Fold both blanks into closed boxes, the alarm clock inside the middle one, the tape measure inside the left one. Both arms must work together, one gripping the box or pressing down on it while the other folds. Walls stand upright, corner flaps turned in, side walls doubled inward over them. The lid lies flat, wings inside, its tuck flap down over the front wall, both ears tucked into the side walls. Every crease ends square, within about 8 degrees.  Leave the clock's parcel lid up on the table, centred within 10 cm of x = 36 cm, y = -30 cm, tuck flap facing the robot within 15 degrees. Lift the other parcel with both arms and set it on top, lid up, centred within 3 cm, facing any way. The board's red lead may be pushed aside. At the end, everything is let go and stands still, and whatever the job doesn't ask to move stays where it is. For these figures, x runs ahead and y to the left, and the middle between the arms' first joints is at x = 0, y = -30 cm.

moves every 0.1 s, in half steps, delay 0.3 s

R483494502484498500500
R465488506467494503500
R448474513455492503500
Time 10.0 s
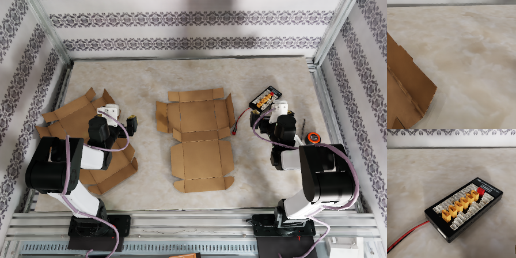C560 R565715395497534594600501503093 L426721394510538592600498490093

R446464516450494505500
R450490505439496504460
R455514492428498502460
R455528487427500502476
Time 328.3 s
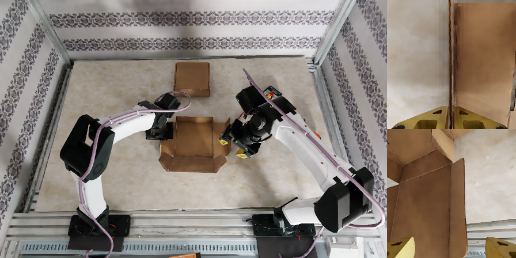C560 R524695347459591501581537455049 L466732378495597525600506498001

R501504503
R502500501
hold
hold
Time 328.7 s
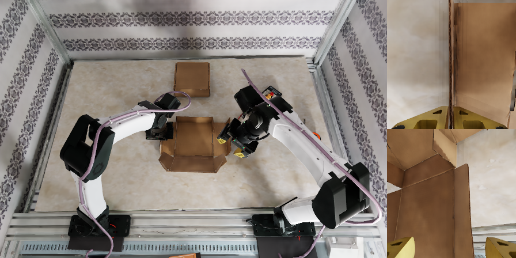C560 R523698349459591501580537453049 L466732378495597525600506498001

hold
R497528496
R494554494
R491572495499500502500
R486568501
R481562510506500506500
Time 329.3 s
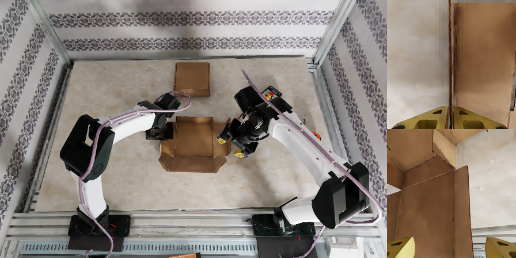C560 R523700348459591500580536452049 L466732378495597525600506498001

R478562511506500506500
R480536512506500506500
R481508510507498504500
R483488511509498505500
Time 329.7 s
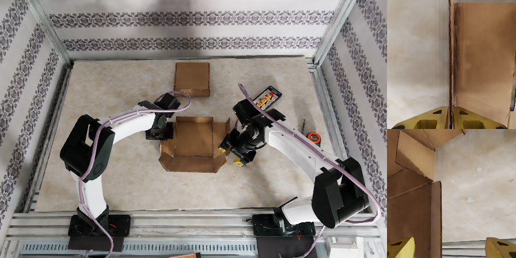C560 R524714347460591498579534449049 L466732378495597525600506498001

R487488507507496504500
R471486507507496504500
R454482509507496504500
R454482509507496504500
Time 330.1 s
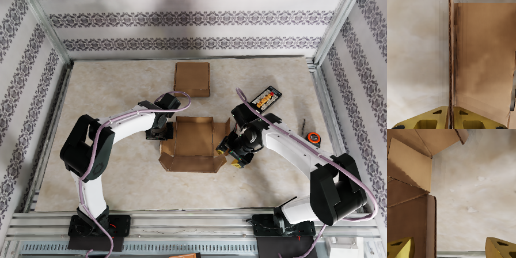C560 R523717348459591499578535449049 L466732378495597525600506498001

R454482514508500502500
R458482516508502502500
R460484515508500502500
R475486516509500500500
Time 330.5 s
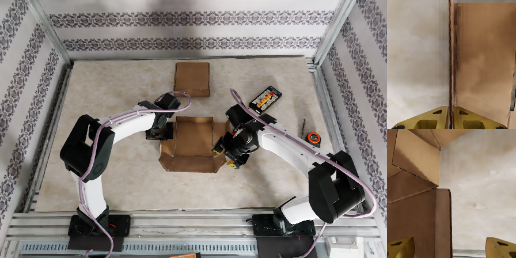C560 R518716347458591499579536450049 L466732378495597525600506498001

R489486517509502500500
R492486514507490490500
R493486512507476483500
R493488512505470478500
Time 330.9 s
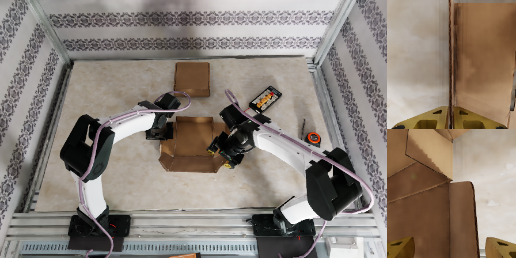C560 R515716347457590498578536449049 L466732378495597525600506498001

R499492502504464475500
R504496493502464471500
R506494492502462471500
R506494492502462471500
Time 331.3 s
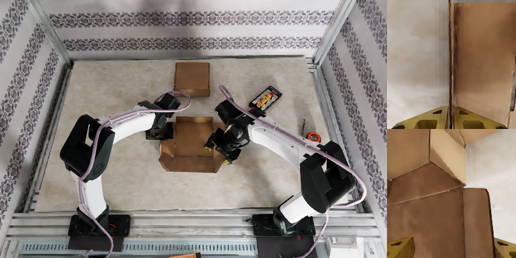C560 R513715350460592496583534455049 L466732378495597525600506498001

R508494493502464471500
R509496491500464470500
R511496492498464470500
R512494490499462468484
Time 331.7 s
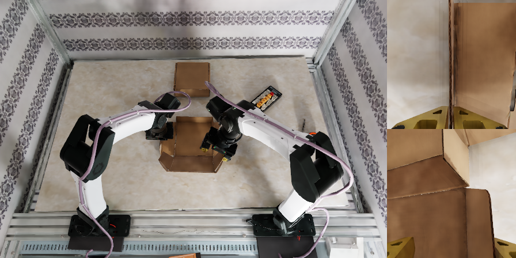C560 R511715350471595490592524469049 L466732378495597525600506498001

R515494490499462468484
R516494488499462468492
R517494489497462467500
R517494489497462467500
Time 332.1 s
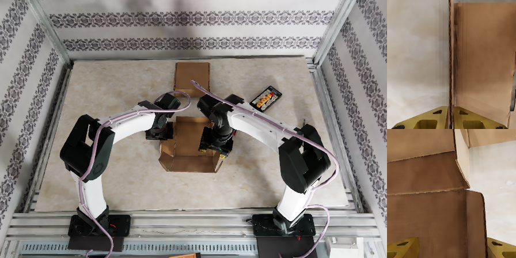C560 R510715350483598486597514482034 L466732378495597525600506498001

R519492490497460467500
R520492488498470474500
R520492488499480481500
R520492488499488486500
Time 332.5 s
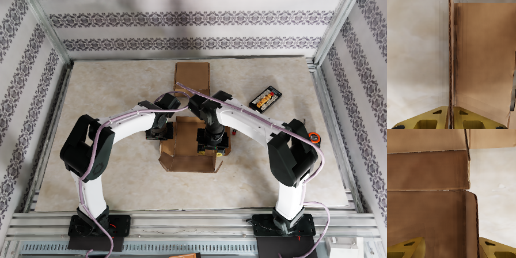C560 R509716350496598483600504496034 L466732378495597525600506498001

R516492491500490487500
R516492491499490488500
R516492491499490488500
R516492491499490488466
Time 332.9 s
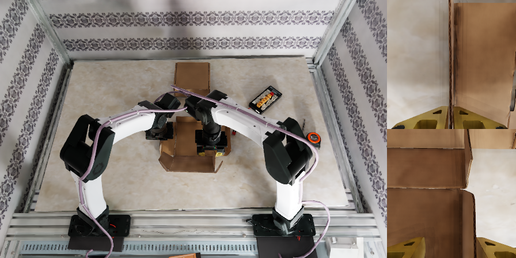C560 R510716350499598483600501500034 L466732378495597525600506498001

R513492493501492489466
R507494495499494493487
R501496498
hold
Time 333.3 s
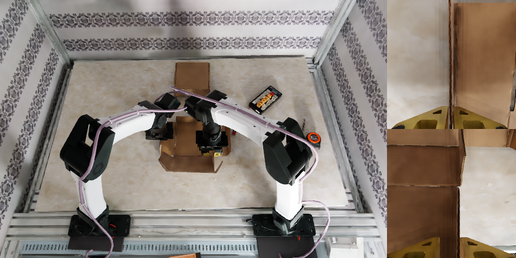C560 R511715349504598483600497503002 L465732378494597525600506497001

hold
R504500497
R504500497
hold
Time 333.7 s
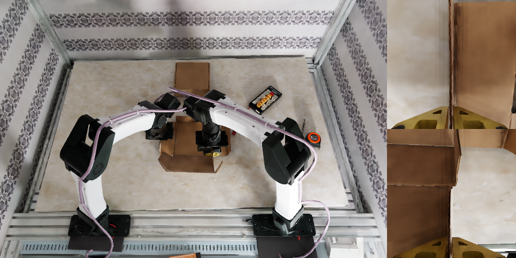C560 R511715349505598483600496504001 L465732378494597525600506497001

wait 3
R502496522511500501499
R502492542521500500499
R501492544521500500499
R500490555518502500499
R500490564515504501499
R499492561512504502499
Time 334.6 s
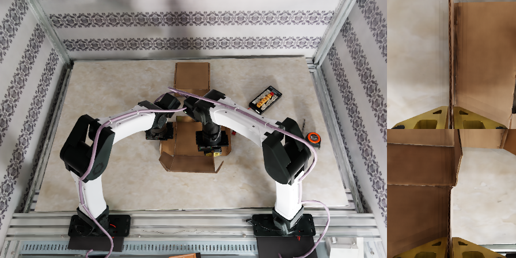C560 R512715350506598484600495506001 L466732378495597525600506498001

R498498551514502503499
R496502537512502502499 L497500496
R494504533524502502499 L497500496
R494504533533500502499 L497500496
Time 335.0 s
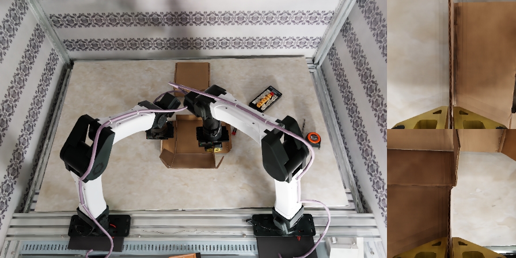C560 R512713353507599484600494506001 L466732379495596526600505500001

R494506533540500501499 L497500496
R496500537546502502499 L498500495
R495500538548506503499 L498500495
R493500539550508504499 L497500496
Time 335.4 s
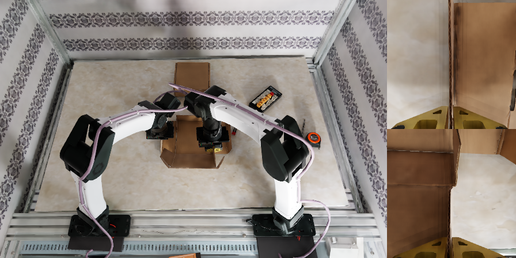C560 R513714353507599486600494508001 L466732379495596526600505500001

R493502539550508504499 L497500496
R492502541550510504499 L498500495
R492504541549510506499 L498500495
R492504541549510506499 L497500496
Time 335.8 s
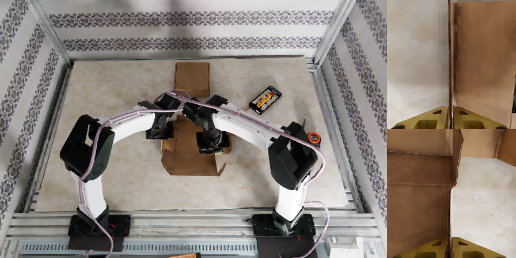C560 R513715351508600500599492510001 L466732379495596526600505499001

R493506539549510506499 L497500496
R491506538549510506499 L497500496
R490504540542510507499 L497500496
R491502543532512508499 L497500496
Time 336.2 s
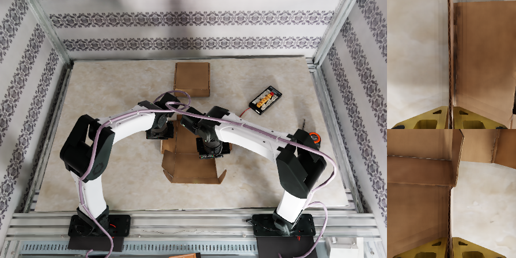C560 R513716349508599513599491510001 L466732379495596526600505499001

R490500544526512507499 L497500496
R490500544523512508499 L497500496
R489500546523512508499
R488500548523512508499 L497502496
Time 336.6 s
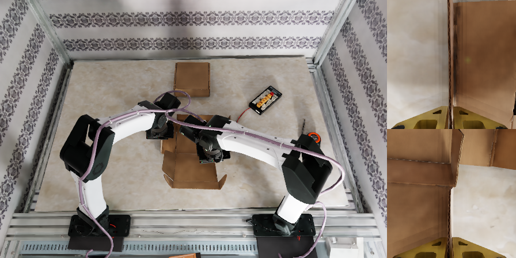C560 R513717348508598519599490509001 L466732379496596526600505499001

R488502548523512508499
R488502548523512508499
R488500548523512508499
R488500548523512508499
R488500548523512508499
R488502548523512508499
R488500548523512508499
R488500548523512508499
R488498552511512508499
R489496558498514508499
R489492560489514508499
R493494555484510505499
R495498543480506503499 L502500496
R499498531476502503499 L506500501
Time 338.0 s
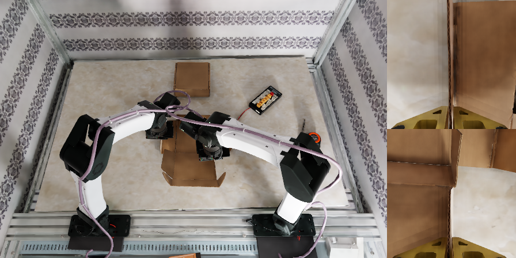C560 R512715352507599515599492506001 L466732379495596526600505498001

R501498532476502503499 L507498504
R503498533476504503499 L506498506
R502500530486504501499 L506498506
R502500530486504501499 L506498506
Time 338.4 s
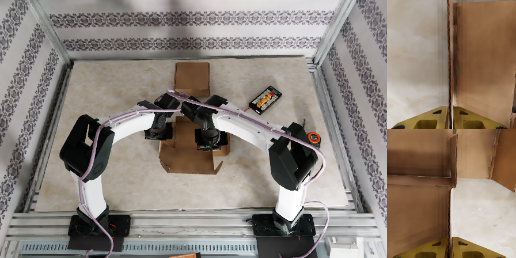C560 R511714355506600499600494506001 L465732378494597525600507497001

R503500533486502501499 L506498506
R504500531488502501499 L508498506
R504502531499504502499 L508498506
R503504529509504500499 L508498506
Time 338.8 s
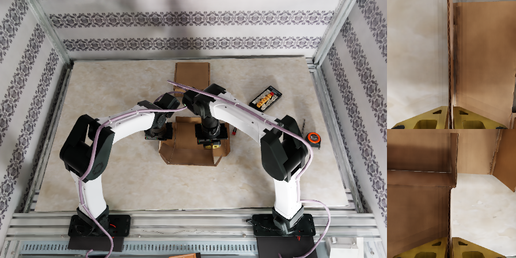C560 R511713357506599488600495506001 L465732378494597524600507497001

R502502526511504501499 L505498507
R499502522511502501499 L505498507
R498502524512502502499 L505498507
R498502524512502502499 L505498507
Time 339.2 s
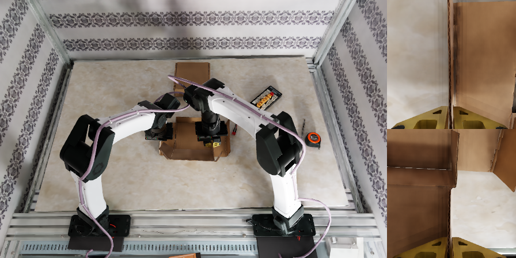C560 R511713357506598482600495507001 L465732378494597524600507497001

R500502525511502501499 L505498507
R498502524511502501499 L505498507
R498502524511502501499 L505498507
R499502522511504501499 L502498508
R498502521510504503499 L502498508
R497502519510504503499 L503498506
R496502516507502504499 L500500504
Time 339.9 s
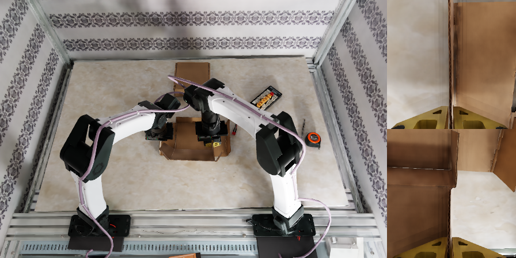C560 R512713357507598482600494507001 L465732378494597524600507498001

R498502512507502504499
R498502512507502504499
R495502509517502502499
R495502504526500503499
R494504503531498501499
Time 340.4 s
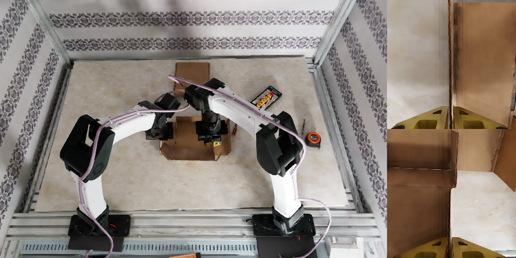C560 R512713358507598483600494507001 L466732378495597525600506499001

R492506502532498499499
R494506503531498496499
R493508505530500498499
R491508504530500498499
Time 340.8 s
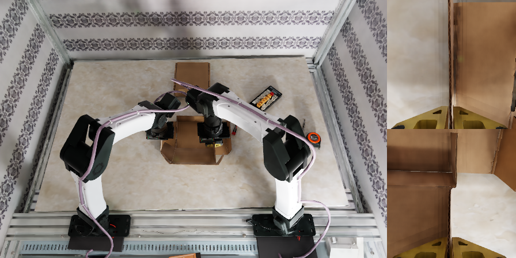C560 R513714357505600492600496506001 L466732379495596526600505499001

R491508504530500498499
R491510504532500499499
R491510504532500499499
R492510507532500499499
